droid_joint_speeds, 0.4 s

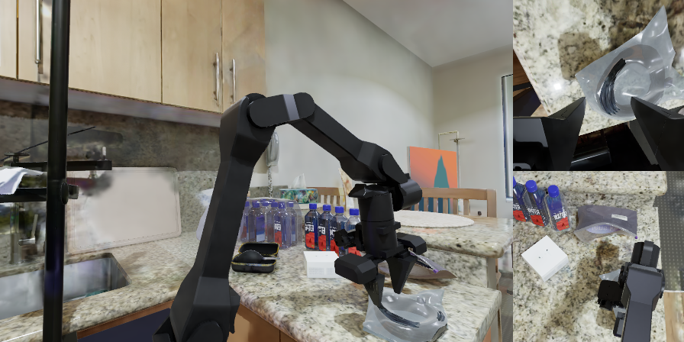R joints -11 106 78 -53 0 -89, 366 -75 71, 14 -3 -99, 97 -21 15, 55. Camera -113 -290 294, 63 78 2, 78 -63 -2

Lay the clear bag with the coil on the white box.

[0.00, 0.07, -0.11, 0.18, 0.01, 0.00, 0.35]
